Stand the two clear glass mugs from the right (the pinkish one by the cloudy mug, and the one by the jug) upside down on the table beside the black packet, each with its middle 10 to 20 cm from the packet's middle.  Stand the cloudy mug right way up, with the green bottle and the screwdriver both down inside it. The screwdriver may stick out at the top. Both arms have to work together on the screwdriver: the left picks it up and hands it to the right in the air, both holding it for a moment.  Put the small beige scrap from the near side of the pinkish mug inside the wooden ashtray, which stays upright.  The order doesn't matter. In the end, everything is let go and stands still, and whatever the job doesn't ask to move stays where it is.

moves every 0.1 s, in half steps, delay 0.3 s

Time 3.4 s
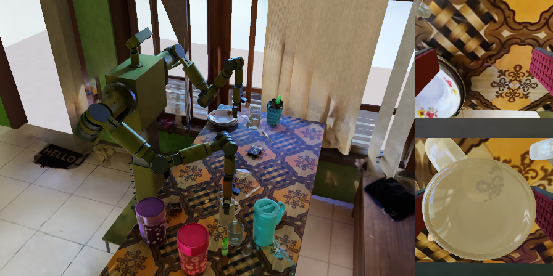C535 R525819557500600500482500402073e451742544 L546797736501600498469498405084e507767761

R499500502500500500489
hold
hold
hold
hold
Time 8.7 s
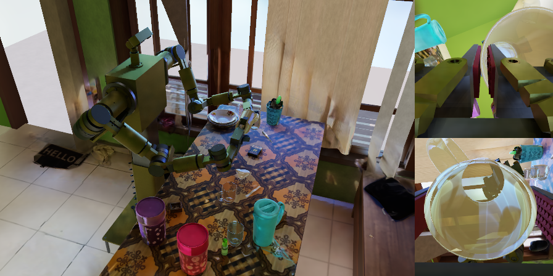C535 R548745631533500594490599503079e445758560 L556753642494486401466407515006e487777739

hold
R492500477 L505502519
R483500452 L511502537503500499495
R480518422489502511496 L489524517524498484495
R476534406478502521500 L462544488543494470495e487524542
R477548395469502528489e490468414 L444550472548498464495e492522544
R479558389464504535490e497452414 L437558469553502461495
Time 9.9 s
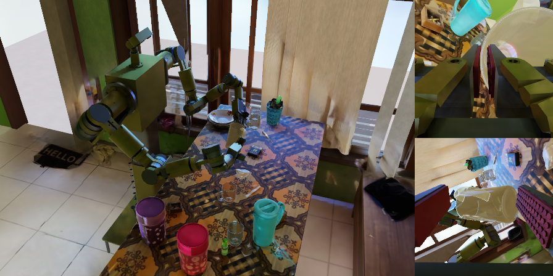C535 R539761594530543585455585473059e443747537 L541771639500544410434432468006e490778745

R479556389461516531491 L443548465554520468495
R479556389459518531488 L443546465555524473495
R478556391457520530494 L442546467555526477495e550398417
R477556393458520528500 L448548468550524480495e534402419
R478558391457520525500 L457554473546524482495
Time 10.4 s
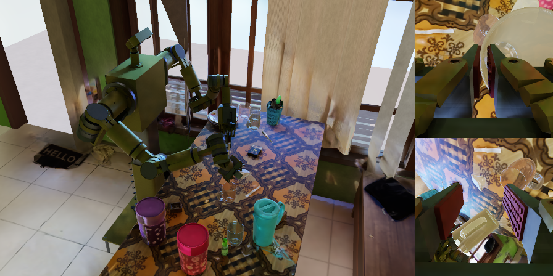C535 R533778564521579558427552455039e445733529 L525785630504582443413475458006e502765733

R478558391456522523500 L474552485527514492495
R476556390456522523500 L490548492508504497495
R479560400459522520500 L498532499
R481560410463520517500e515508526 L499510502
R487560449479510509500e507522520
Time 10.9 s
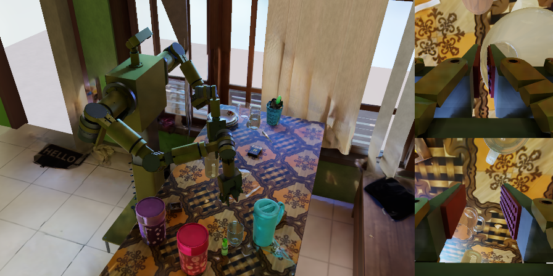C535 R526794534506598518410513459035e448726529 L516799624507595470406497467006e506749717

R496558490495502502500
R499534497
R498510499
hold
hold
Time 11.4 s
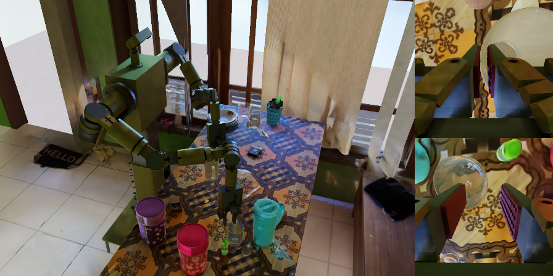C535 R524808522500600501406500467035e450727532 L515800625507595471406496467006e505751718

hold
R504512502 L500518500
R505526504 L502540501
R503532503 L501548503
R501536503 L499548502
R499538502 L499536502
R500538500 L499526502
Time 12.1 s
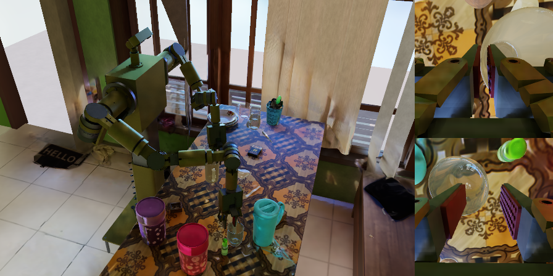C535 R525812522501600501406501467035e450729534 L516806625507595470406497467006e504753719

R500534500 L499512502e487516501
R497530501 L499504502e486514496
R497518501500500500464 L498500499499500502523
R500506500500500500464 L498500499499500502523
R500500500500500500475 L500500500500500500521
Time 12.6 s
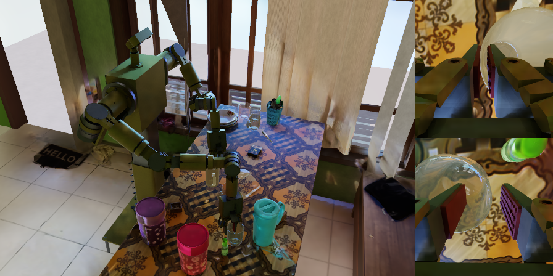C535 R525821523501600501406501467035e451731535 L516812625507595471406497467006e503757721

R500498500500500500494 L500500500500500500506
R500500500500500500495
R500500500500500500495
hold
hold
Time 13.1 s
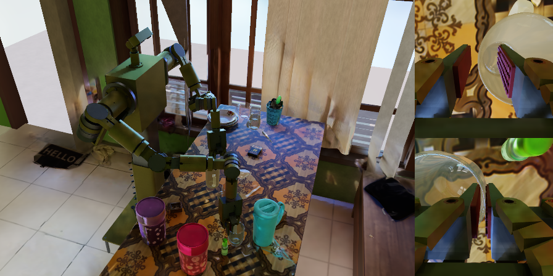C535 R525822523500600501406501467005e450732535 L516812625507595470406497467027e503757721

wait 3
R500478500 L500478506
R500454500 L496456514
R505436524508506497495 L507432520490502502507
R509428547518510492495 L516418524482502506507
R513432573530514491495 L540414528465506511520
R514438590537518489495 L556412528450510516517
R515436599540520488495 L568416535447506519527
R513438599541520491495 L568416535446508521519e511526604
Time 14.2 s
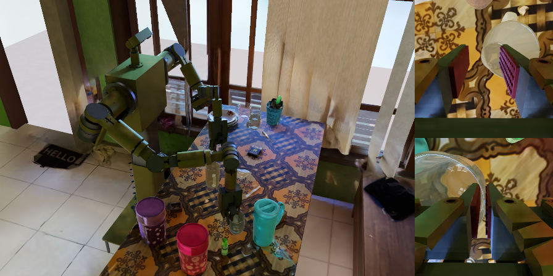C535 R526807533504599513404507474005e449731532 L519794630501590456405487472036e506758729

R515440599542518494495 L568416535446508521528e504520588
R515438599542518494495 L570416536448508522519
R514436601544516494495 L570414534446508521518
R512438600545516497495e498542532 L570412534446508521509
R512438600544516499495e500544541 L569412533446508521505
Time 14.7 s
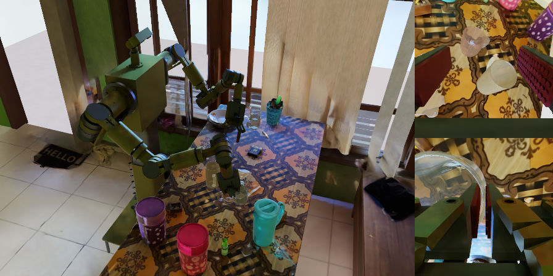C535 R530789559517586547402521498005e446738533 L535771638480555419408461496074e509764751

R514438601544514499495 L569410533445508523500
R514438601544512499495 L554430527457506519500
R513438603545512501495 L540446519469504513500
R512436602545510501495 L518472508485502505500
R512436600545508501495 L506492500
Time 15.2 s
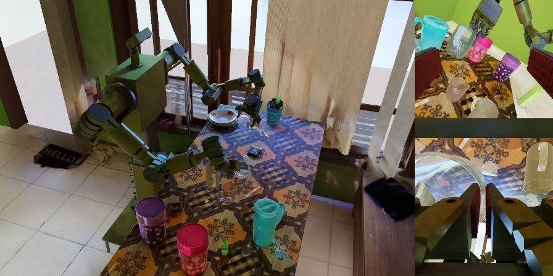C535 R533773586527561575404517520005e445749542 L552749646468507406417450525081e511761755

R512438600546506504495
R510438602546506504495
R510436600546506504495
R510436600548504505495e482536553
R508450579537500505495e483526525
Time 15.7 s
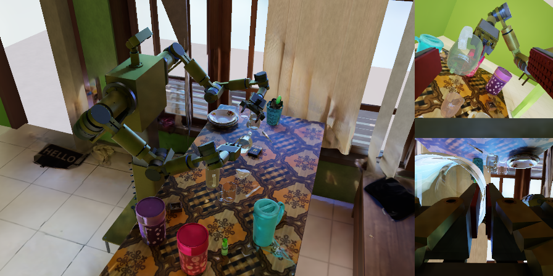C535 R537756613532526591406502533005e443759556 L554745647467500406418450529081e513758754

R503472555524498504495
R502484527513500501495
R499496508e496504498
Re498502490
hold
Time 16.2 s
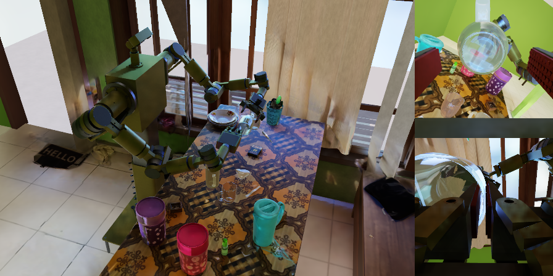C535 R539744631533500594406489533005e440765566 L554745647467500406418450529081e513758754

hold
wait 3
L493500486
L487502473
L483500463
L483502458
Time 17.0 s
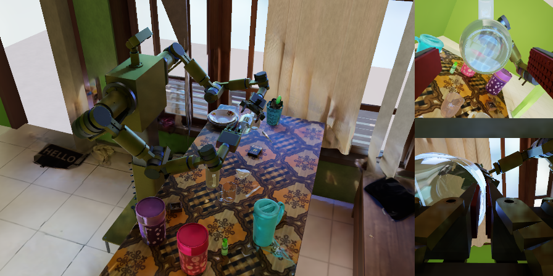C535 R539744630533500594406489533005e440766566 L554745646467500406418451529081e513758753

L482500456
L482500456
L483500458
L485500463
L491500479500500500480
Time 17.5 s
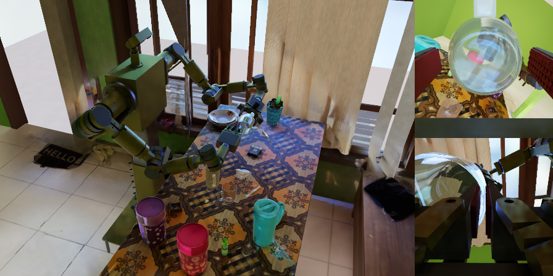C535 R539744630533500594406489533005e440766566 L550745635467500406418451529081e511760748

L498500495500500500480
L500500500500500500484
L500500500500500500490
L500502500499500502490
L500500500500500500490
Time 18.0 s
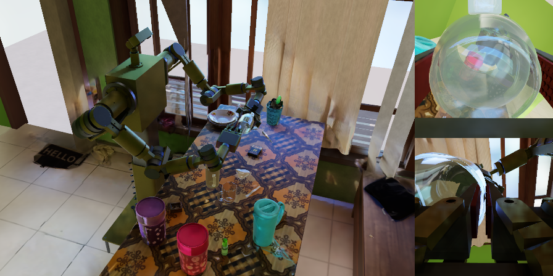C535 R539744630533500594406489533005e440766566 L548745630467500406418451529072e510760745

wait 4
R500500500500500500523
R500500500500500500523
R500500500500500500521
R500500500500500500507
hold
hold
hold
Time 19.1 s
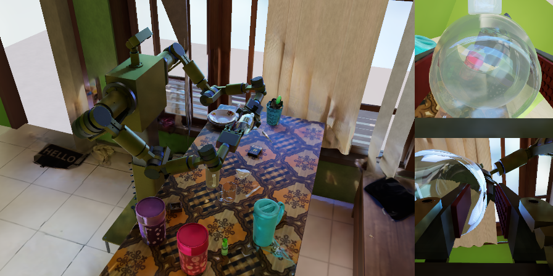C535 R539744630533500594406489533025e439766565 L548746630467500406418450529072e511760746

R493500480 L506502522
R486500460 L515504543502500501490
R486516444487500505500e489496437 L509532567523500492490
R486532440476500510500e494486422 L498560584539500484490
R493556445459502515500 L495574591547500481490
R500570454448502520500 L492576592549500481490
R500570459447500519506 L492576592550500480490
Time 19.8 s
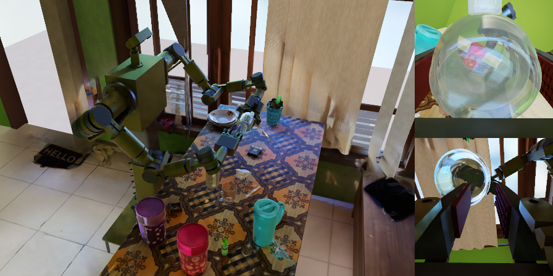C535 R536748620533508594407489534025e439764557 L549752643467516407416451522072e512760754

R500570459448500522506 L492576592550500480490
R502568458448502522507 L492576592549500481490
R502568458447502519505 L492576592550500480490
R500568459447500519505 L492574592552502480490e508488523
R500568459446502521500 L490574591551502482490e507490514
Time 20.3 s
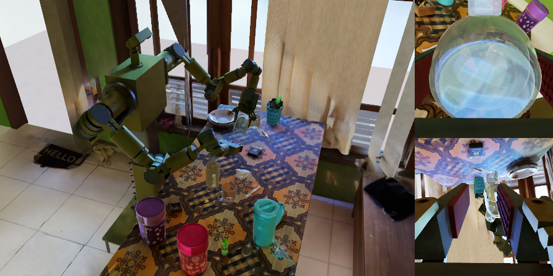C535 R536767609528557577409488541029e445752546 L546773668473561426408460501072e516757768

R502566460446502521500 L491572589549500481490
R501566461448502520500 L492574592549500481490
R499566461448502520500 L490572591549502481490
R499566461447502519500 L490572591551502482490
R499566465452502517500 L491574583546502482490
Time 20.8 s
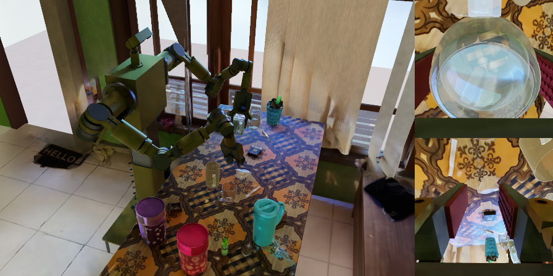C535 R536788596512593534413494548032e456734552 L543795695488594468403483486072e517754774

R500568470457502515500 L491576574541502485490
R500560485475500509500e516468556 L493568543523502492490
R500550500492498503500e505494519 L497558512505502498490
R499528497 L498530504
R498508499 L497508503
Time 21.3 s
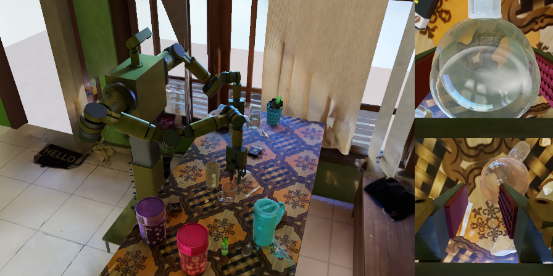C535 R535805589501600501414500551032e462723566 L541812712499600500401499484072e517755775

hold
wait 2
R500512500 L502520501
R499526502 L502542501
R498534504 L499550502
R499536502 L497550501
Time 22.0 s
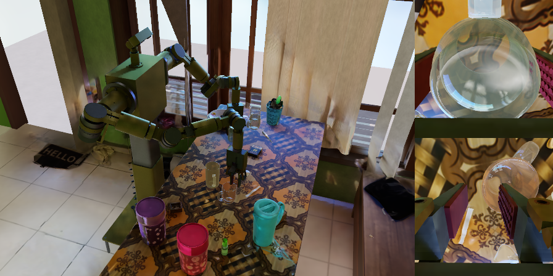C535 R536809588501600500414501551032e463723568 L542818712500600499401500484072e514759777

R498538499 L497538501
R498538499 L499526502
R497534501 L500512500
R499530502
R500516500500500500468 L499500502502500501514
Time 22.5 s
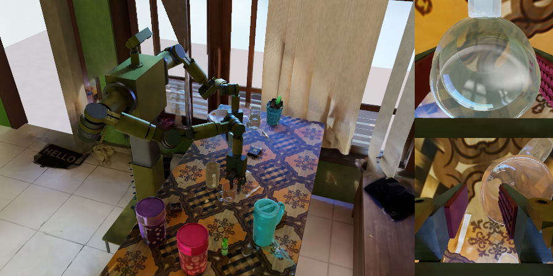C535 R536818588501600500414501551032e462726570 L541828712500600499401499484072e512761778

R500504500500500500468 L500500500500500500512
R500502500500500500477 L500500500500500500511
R499500502500502500495 L500500500500500500506
R500500500500500500495
R500500500500500500495
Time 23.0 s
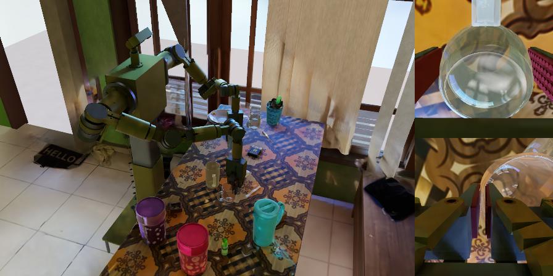C535 R536822589501600500414501550005e462727571 L541828712500600500401500484081e512762778

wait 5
R500478500 L500478500
R500454500 L500454500
R508432512515500495495 L503432488493498501500
R514416523528500490495 L506418476485496505500
R522414531541500485495 L512414451469494511500
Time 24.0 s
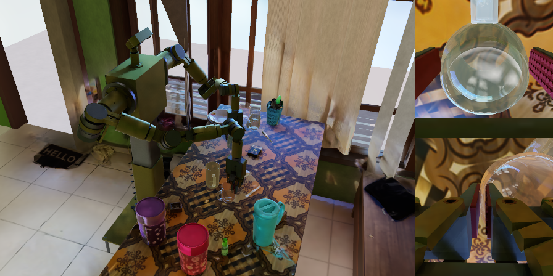C535 R535818589500600500414500551005e461728567 L541824713500600500401500484081e513760778

R526414541552500480495 L517414429456492516500
R526416541556502480495 L517414423453490519500
R526416541556502480495 L517414423452490521500
R525416543556500480495 L516414420450490520500
R527414544556500480495 L516414420450490522500
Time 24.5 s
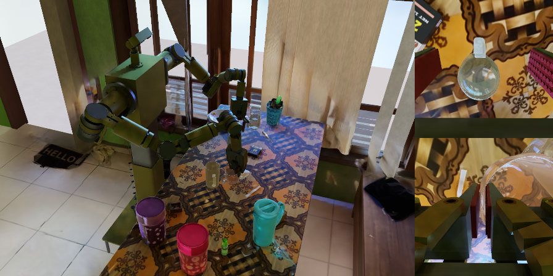C535 R541795600514591539413492549005e457732552 L543802699488595470403482481081e515756777

R527414544555502482495 L515414422451492523500
R525414543555502482495 L517414423453492524500
R525414543556502480495 L518414421452494526500e495512455
R525414545556502480495 L516414420452494528500e493514449
R524414547555500482495 L514412419450494527500
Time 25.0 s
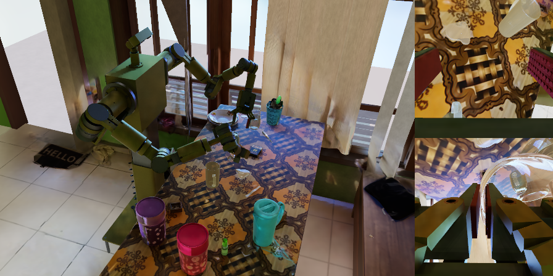C535 R548771612528556578411485542005e451742546 L547779677475568431411455488081e515757773

R525414545557500483495e505506530 L515414422452496526500
R520430534545500486495 L514414424454498528500
R514452523532500492495 L515412422452498528500
R507474514515500495495 L510432439463498521500
R502492505 L507452457474500515500
